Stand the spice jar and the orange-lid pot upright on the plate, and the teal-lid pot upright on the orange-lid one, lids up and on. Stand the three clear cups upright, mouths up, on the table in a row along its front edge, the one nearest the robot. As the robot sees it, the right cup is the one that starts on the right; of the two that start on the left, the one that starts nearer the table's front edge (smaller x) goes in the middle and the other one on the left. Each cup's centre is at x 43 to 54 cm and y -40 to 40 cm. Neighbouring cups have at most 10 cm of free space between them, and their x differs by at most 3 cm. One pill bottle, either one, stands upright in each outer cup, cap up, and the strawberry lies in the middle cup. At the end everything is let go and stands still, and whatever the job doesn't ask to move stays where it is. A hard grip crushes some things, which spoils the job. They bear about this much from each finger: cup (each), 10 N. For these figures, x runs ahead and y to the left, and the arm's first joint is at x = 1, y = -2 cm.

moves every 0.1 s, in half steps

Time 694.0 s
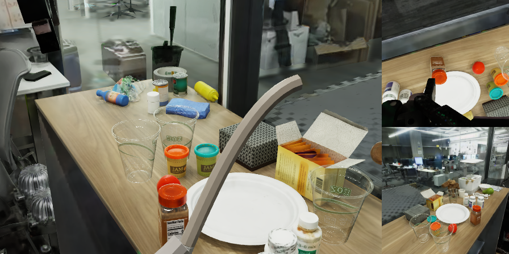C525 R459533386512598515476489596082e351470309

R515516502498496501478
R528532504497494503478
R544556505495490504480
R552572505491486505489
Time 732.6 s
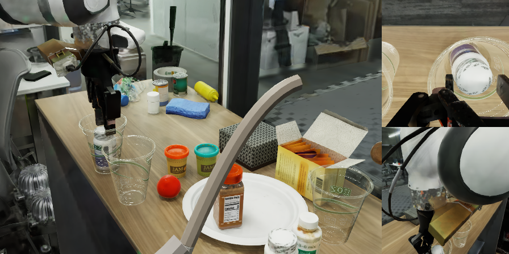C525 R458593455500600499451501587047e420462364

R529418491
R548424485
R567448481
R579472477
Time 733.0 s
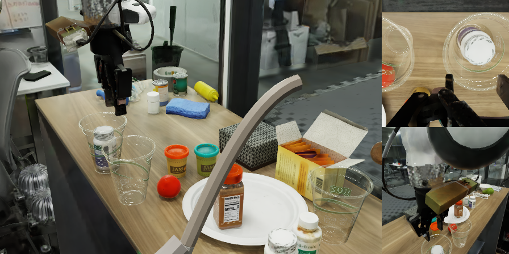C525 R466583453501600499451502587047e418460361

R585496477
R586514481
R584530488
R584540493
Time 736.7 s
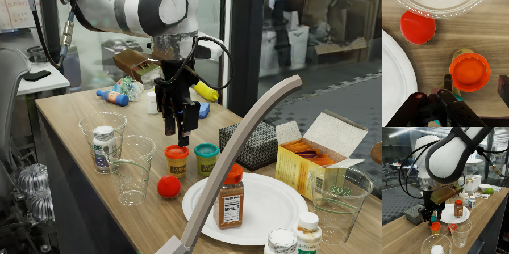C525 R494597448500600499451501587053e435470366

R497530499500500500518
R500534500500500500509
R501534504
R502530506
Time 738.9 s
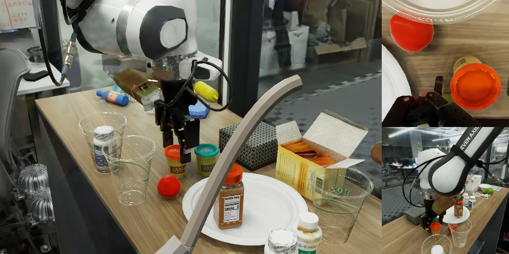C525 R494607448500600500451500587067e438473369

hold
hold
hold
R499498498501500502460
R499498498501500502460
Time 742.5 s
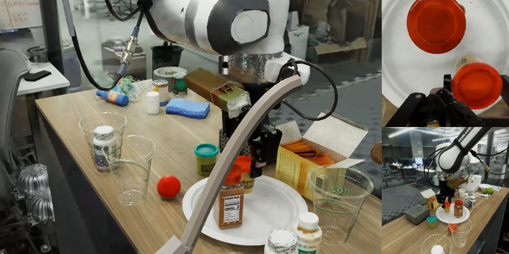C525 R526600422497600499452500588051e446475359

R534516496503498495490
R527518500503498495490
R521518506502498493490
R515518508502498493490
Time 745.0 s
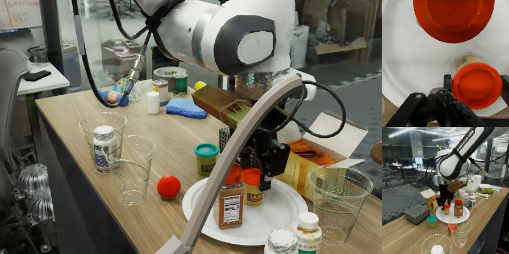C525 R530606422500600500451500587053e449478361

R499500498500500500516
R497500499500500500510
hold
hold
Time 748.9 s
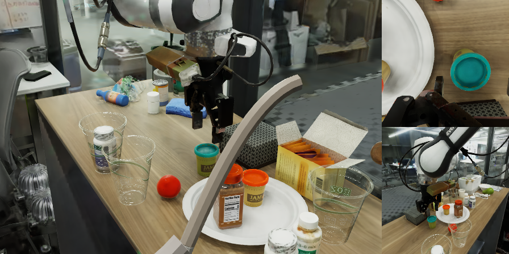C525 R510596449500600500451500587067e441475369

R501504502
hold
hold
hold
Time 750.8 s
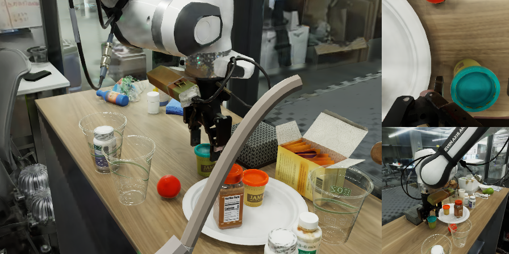C525 R509606449498600499451501587067e444480371

R507504502
R504504501
hold
hold
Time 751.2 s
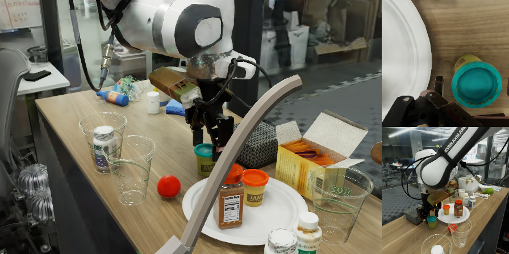C525 R510606450500600500451500587067e444480372

hold
R497500497
hold
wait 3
R497496499
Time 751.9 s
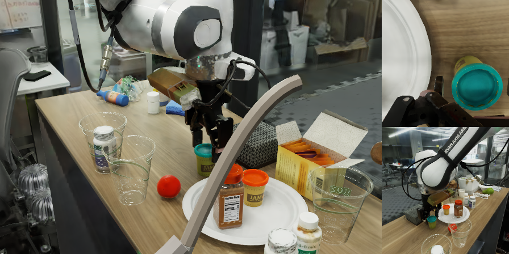C525 R510607449500600500451500587067e444480372

R497496499500500500460
R497496499500500500460
R497496499500500500460
R497496499500500500460
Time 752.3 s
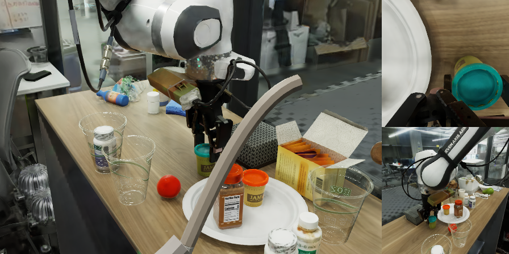C525 R510607449500600500451500587050e444480372

R498498501500500500460
R500498500500500500460
R500498500500500500460
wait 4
R502480499
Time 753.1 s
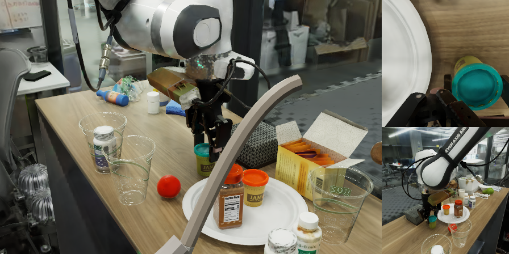C525 R510606449500600500451500587050e444479371

R503460497
R512444484
R516436470
R525436452
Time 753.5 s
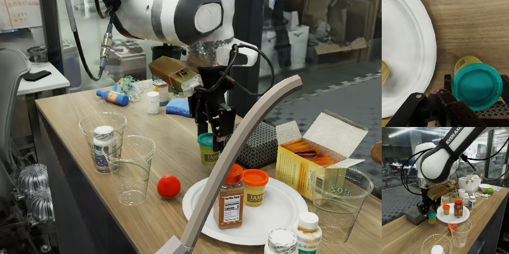C525 R512599448502600500452501587050e442477369

R531438440
R537446432500498506490
R538450429500496506490
R538456429502496508490
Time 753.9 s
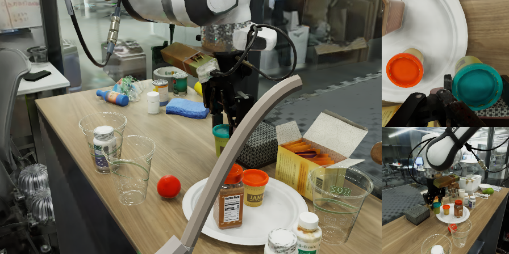C525 R518592440503600499453503588050e441473365

R537462430502496508490
R537470430502496508490
R536478434502496508490
R525486452502496508490
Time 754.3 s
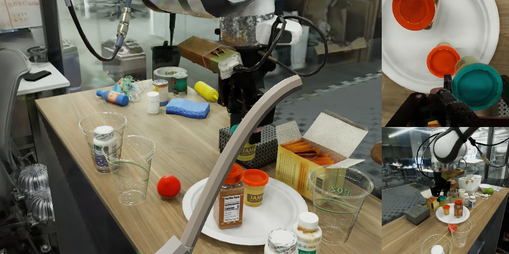C525 R527586428503600499453503588050e441471360

R518500463502494508490
R514508470502494508490
R511514474502494508490
R509512481502496508490
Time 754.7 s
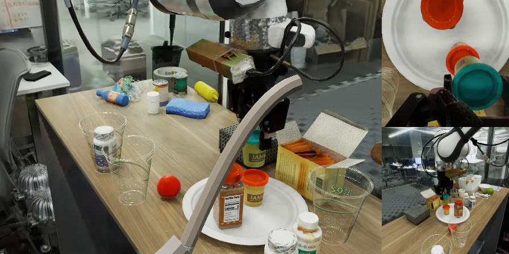C525 R530586423503600498452503588050e441471358

R505518490504496507490
R502522499504496507490
R499526504504496507490
R502528508506496506490
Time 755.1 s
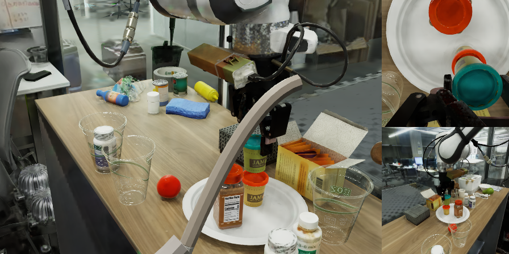C525 R529588421502600497453503588050e442471358

R505530509506496505490
R506530511506496505490
R507526508506496505490
R507520508506496505490
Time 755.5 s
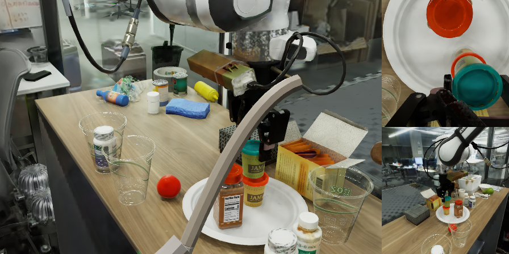C525 R529591421501600497453503588050e443472358

R507514508506496505490
R507510510505496503490
R507510510505496503490
R509510508505496503490
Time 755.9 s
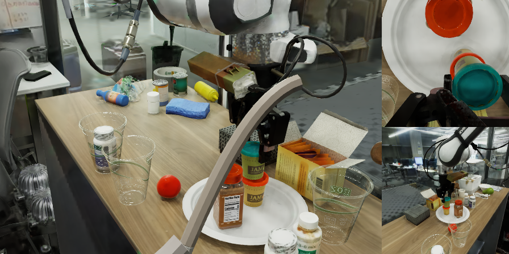C525 R529592421501600498452502587050e443472358

R508508506
R508504506
R506500505
R503500503
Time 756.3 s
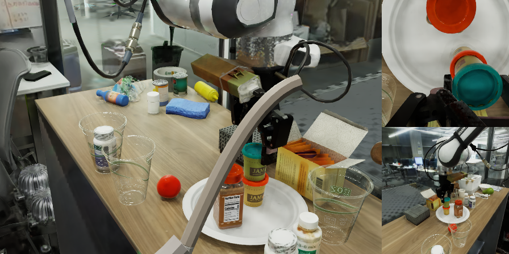C525 R530592422500600500451500587050e444473358

hold
hold
hold
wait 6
R498498501500500500514
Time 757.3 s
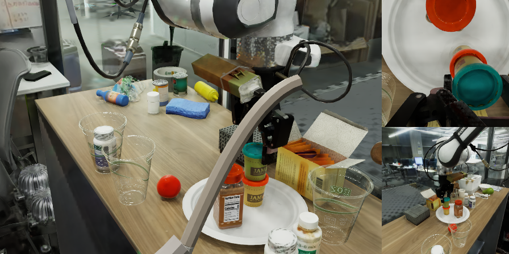C525 R530592422500600500451500587050e444473359

R497498499500500500511
R497498499500500500511
R497498499500500500505
hold
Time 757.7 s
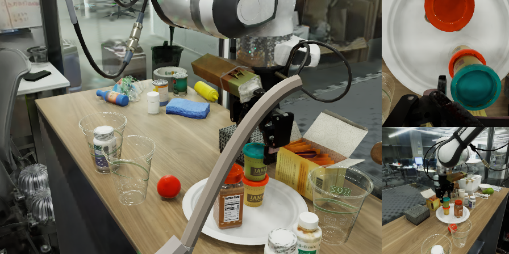C525 R530592422500600500451500587061e444473358

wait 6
R497480499
R497462499
R498450482501500497500
R500446466503500495500
R500458441504500492500
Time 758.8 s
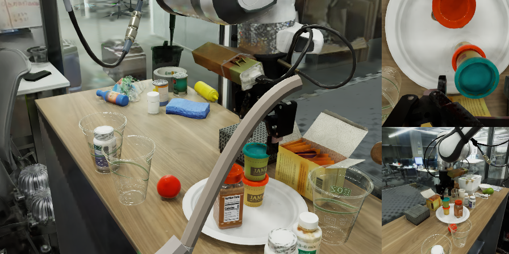C525 R531586420502600500451501587061e442470356

R496474422506500492500
R495486409507500489500
R496494407508500487500
R494500408508500485500
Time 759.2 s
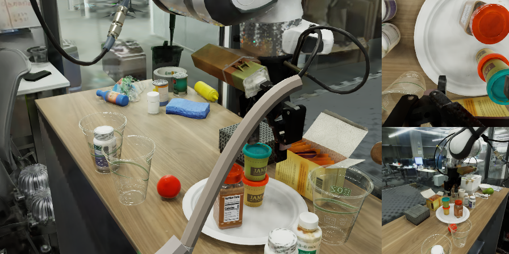C525 R532584408505600503451500587061e437466351

R494500408508500485500
R493502410508498485500
R495502409508498485500
R495502409508498485500
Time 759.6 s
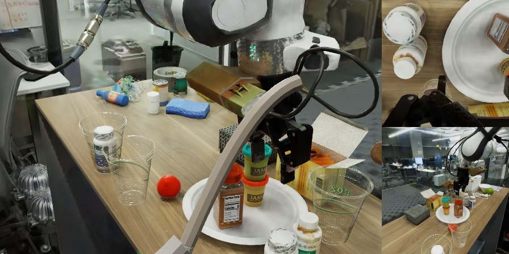C525 R532585394511599506451500587061e433462345

R496504409508500485500
R495500437507500487500
R497502442507498487500
R497502451507498487500
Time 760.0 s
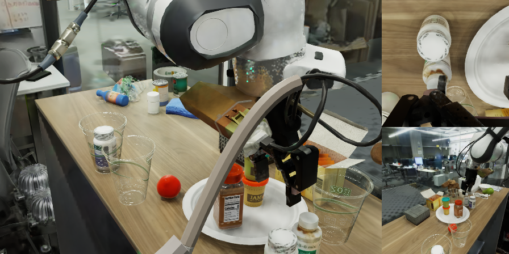C525 R532586383515598509451499587061e430460342

R500502452505498488500
R499500463503498491500
R500498466501500491500
R502498472502500493500
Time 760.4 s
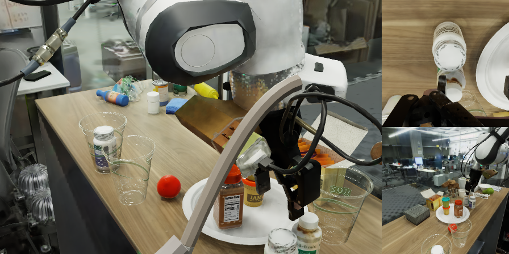C525 R532588378518598511451499587061e429459340

R502498474502500493500
R502500474502498493500
R505500475502498493500
R503498476502498493500
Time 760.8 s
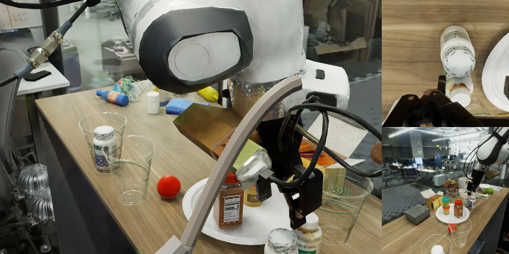C525 R532589374518598511451499587061e429459339

R503498476500500494500
R504498480
R504496486
R503494491
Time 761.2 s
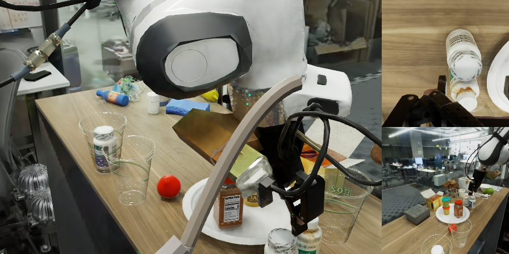C525 R532589372519598511452499587061e429459339

R504494492
R504494492
R503494495
R501496497
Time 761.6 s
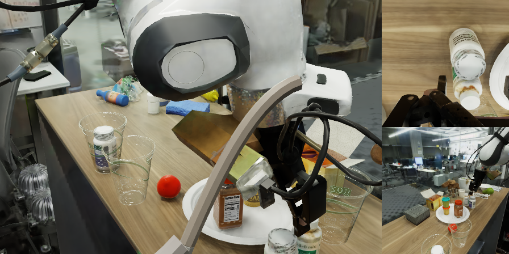C525 R532589371521597511451500587061e428459339

hold
hold
hold
hold
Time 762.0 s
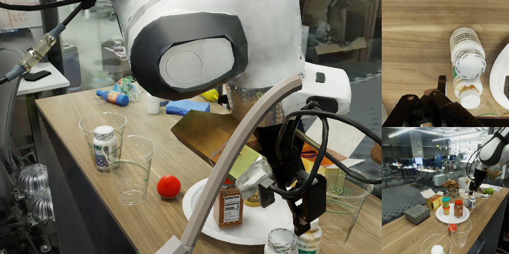C525 R532588371521597511451501587061e428459339

hold
hold
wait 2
R500518500
R501530502
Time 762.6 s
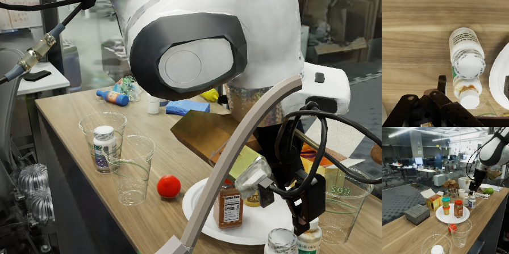C525 R532588371521597511451501587061e428459339

R503536501
R503540503
R505538503
R507534502
